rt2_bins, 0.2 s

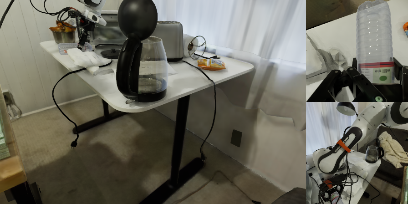R 463 406 36, -40 16 -90, 36 93 0, 59. Camera 117 -645 273, 57 67 -47, 77 -63 3

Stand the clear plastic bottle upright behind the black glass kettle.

0 131 108 157 122 123 124 197
